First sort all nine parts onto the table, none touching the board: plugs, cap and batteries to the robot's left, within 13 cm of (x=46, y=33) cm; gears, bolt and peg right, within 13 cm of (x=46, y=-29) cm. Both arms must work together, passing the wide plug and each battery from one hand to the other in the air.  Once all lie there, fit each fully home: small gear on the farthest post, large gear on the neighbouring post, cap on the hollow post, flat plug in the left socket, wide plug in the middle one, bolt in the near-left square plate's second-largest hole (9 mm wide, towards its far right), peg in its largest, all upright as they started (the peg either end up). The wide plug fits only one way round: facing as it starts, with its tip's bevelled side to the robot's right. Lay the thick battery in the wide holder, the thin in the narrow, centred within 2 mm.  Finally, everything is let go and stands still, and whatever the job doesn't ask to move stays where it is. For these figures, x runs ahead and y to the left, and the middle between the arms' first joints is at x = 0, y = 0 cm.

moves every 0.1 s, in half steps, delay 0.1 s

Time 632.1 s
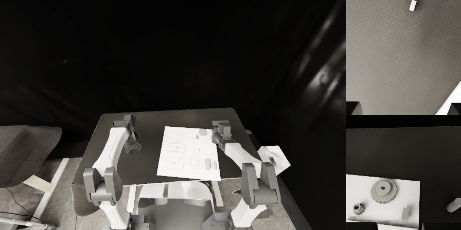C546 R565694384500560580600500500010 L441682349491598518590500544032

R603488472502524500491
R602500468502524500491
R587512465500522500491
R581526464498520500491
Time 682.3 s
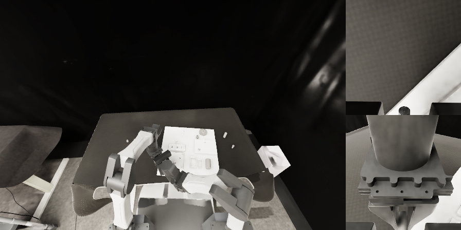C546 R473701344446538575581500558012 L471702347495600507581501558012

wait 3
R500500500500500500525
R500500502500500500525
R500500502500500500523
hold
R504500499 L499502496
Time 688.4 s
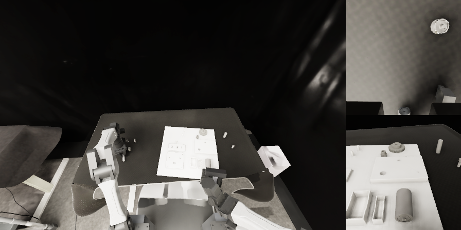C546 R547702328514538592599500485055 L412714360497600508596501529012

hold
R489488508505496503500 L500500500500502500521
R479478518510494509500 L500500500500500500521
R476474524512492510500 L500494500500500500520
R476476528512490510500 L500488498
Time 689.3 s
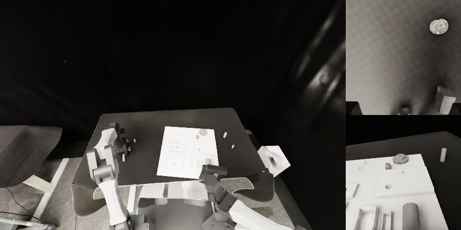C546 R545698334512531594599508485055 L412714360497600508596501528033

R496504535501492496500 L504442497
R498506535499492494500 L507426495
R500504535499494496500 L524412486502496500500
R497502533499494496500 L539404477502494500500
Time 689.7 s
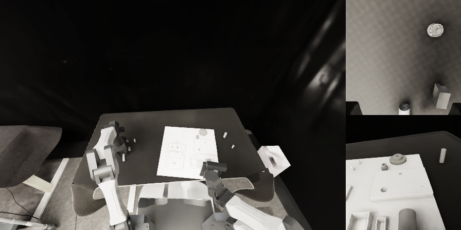C546 R547701338513532594599506484055 L411711361497600508596501528033

R493500530502492498500 L557394468506492501522
R489498528504492499500 L574388467511488502522
R486492525504492499500 L570402468509488503512
R487494518504494499500 L575418461506486501500
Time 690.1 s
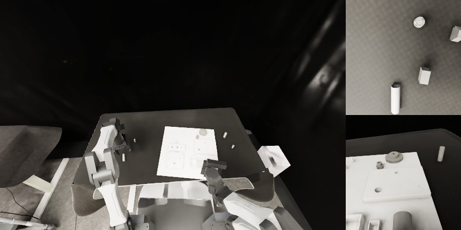C546 R549703341514534593598505483055 L417701359496599512595500530057

R486498515502494500500 L573432455504482501500
R488500514502494498500 L573438451503482504500
R491508510499494496500 L572432457505482505500
R493510507499494496500 L562432461507482507500
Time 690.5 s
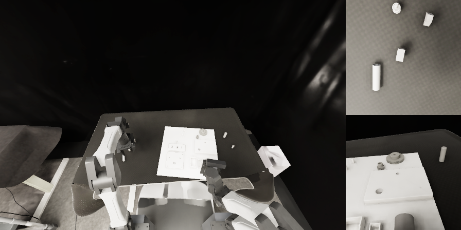C546 R549704342514533593598505483055 L430693356497599516594498534055

R493512505497494496500 L548438461505482507500
R494512503497494496500 L530450462501484508500
R496516499495494495500 L522458464499486508500
R495518497495494495500 L520460464499486508500
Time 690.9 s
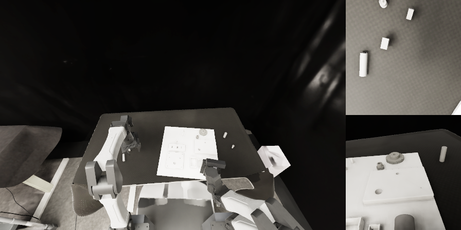C546 R549705343514533593598505483055 L437689354496598519593497537055

R497520496493494493500 L520460464499488508500
R495520497493494493500 L519458466501490508500
R495516497493494495500 L513460467501490508500
R495518497493494495500 L509462468501490508500
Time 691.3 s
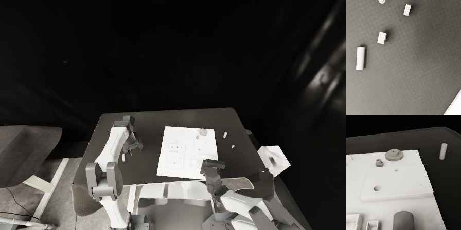C546 R549707343515534593598504483055 L440687353495598519592497540055

R497520494493494493500 L507464468501492508500
R499524494491494493500 L507466470499492506500
R499522494493494493500 L505468471499494506500
R497518496493494495500 L502470473499494506500
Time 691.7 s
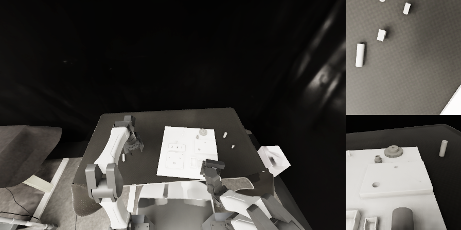C546 R549709342515536592599502483055 L441686352494598519591497541055

R495514497495494495500 L500470476501494506500
R496510499495494495500 L500470476501496506500
R496508499495494495500 L500468476501496508500
R496508499495494495500 L500472478501496506500
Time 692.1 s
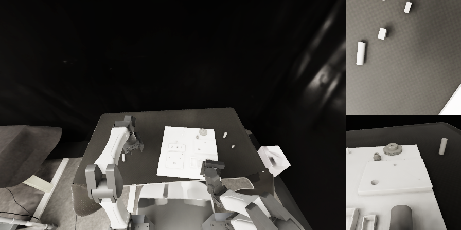C546 R550709342515536592599502483055 L441685351494598519591498542055

R494508499495494497500 L499482484
R496508499495494497500 L499496492
R496506499 L498502498
L498504502
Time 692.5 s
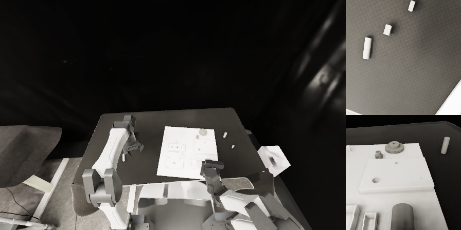C546 R549710342514537592599501485055 L441682348491598520590499544055

L501504504
L501504504
L501504504
L501504504
L501504504
L501504504
L501502504
L501502504
R500500500500500500484 L501502504
R500498502500500500484 L501502504
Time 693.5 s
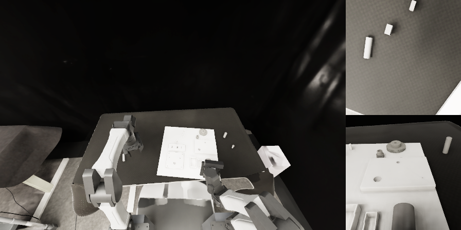C546 R549710342513538592599500486050 L441682348491598519590500544055

R500498502500500500487 L501502504
L501502504
L501502504
L501502504
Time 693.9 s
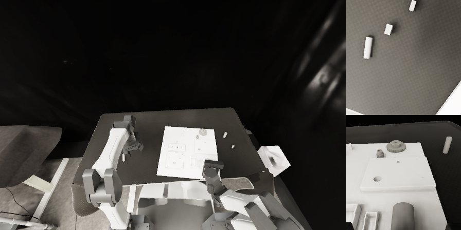C546 R549710342513538592599500486032 L441682348491598519590500544055

hold
hold
R500498502500500500469
R500498502500500500469
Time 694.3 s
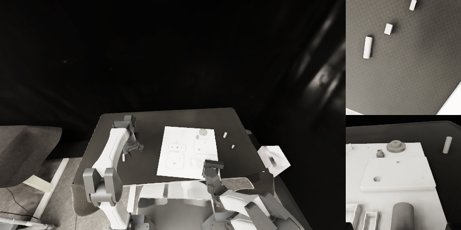C546 R549710342513538592599500486031 L441682348491598519590500544055

R500498502500500500471
R500498500500500500472
R500498500500500500472
hold
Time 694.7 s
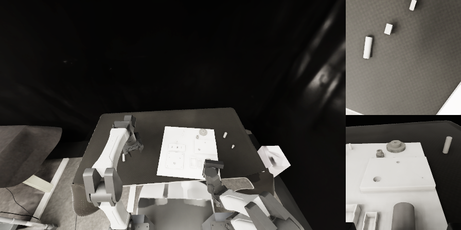C546 R549710342513538592599500486030 L441682348491598519590500544055

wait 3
R500494500 L508500501
R500490500 L514500500498498500500
R498480500 L536500498496494499500
R498470502 L554500497493490497500
R497454505 L575502489489486496500
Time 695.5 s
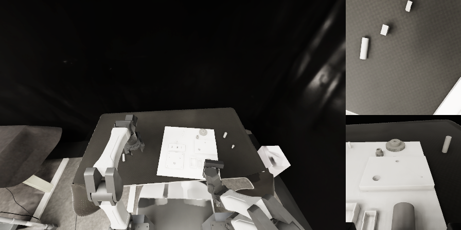C546 R549709341513539591599499486030 L445682350492598520590499544055

R497448505 L584504480485482494500
R498460502 L565504475485482496500
R489464498500498500490 L564504471483478495500
R481468495498494498490 L570502472483476495500
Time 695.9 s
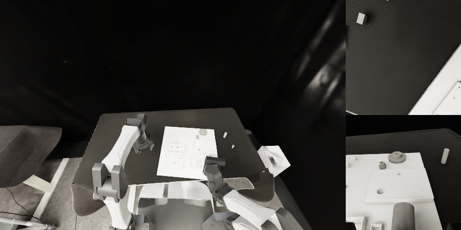C546 R549701342512537592599501486030 L457682351493598518588497547055

R481472497498494498490 L556500474483480497500
R457466499500488500490 L554502473483484497500
R439466500500482500490 L546502472483484497500
R417470500500476500490 L534500474485484496500
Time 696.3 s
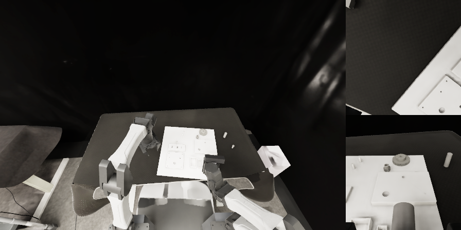C546 R544696342508539592600500492030 L467683350494599514584498554055

R409474501502476502490 L528500473487488498500
R413484503502478500490 L520500472487492498500
R415496500500478500490 L512500476489494498500
R413496503500478500490 L507500479489496498500
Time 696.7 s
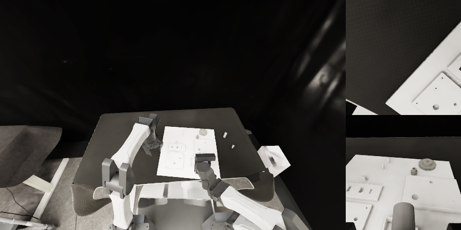C546 R531693342496538592600500505030 L470683350494599512582498557055

R406492506502476502490 L505502479489496498500
R424488507505480503490 L505502479489496498500
R422488507505478505490 L505502479489498498500
R412486509507476507490 L503500481492498499500
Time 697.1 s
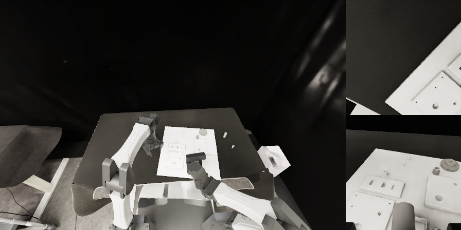C546 R520694341486541590599497516030 L470683349494599510581499558055

R392482510507472507490 L504500487494500499500
R408480510510476510490 L503500491
R408478510510476512490
R404482510510476512490
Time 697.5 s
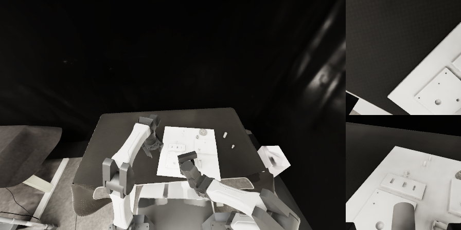C546 R509695341476542587596497528030 L471683347495600507581500558055

R388486511508470511490
R380488508508468511490
R380490508508468513490
R392492506510472512490
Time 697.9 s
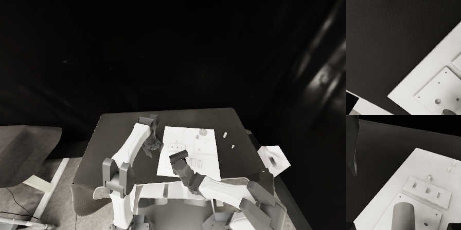C546 R497696342466543583592497539030 L471683347495600507581500558055

R401494505510474512490
R415494502508478513490
R422492505508480513490
R432490505508484513490
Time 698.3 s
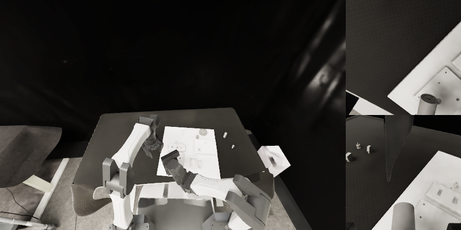C546 R485699342456543579587497550030 L471683347495600507581500558055

R440490504508486511490
R445492501508486511490
R450492502508488511490
R452494502508490511490
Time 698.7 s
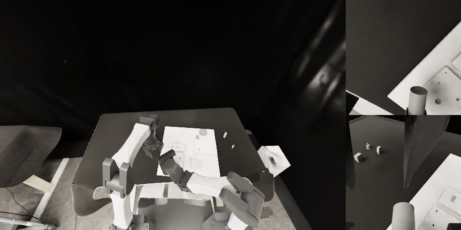C546 R480700343452543576584498554030 L471683347495600507581500558055

R456492501508490511490
R456492501508490511490
R456490501508492511490
R460488503508494511490
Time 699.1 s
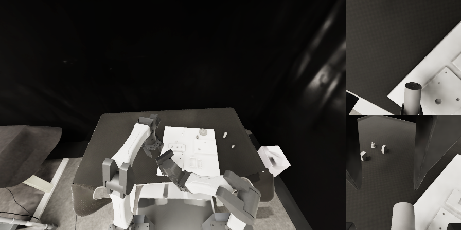C546 R478701343450543575582498556030 L471683347495600507581500558055

R464488502508494511490
R470486501508496511490
R472488503508496511490
R474488502508496511490
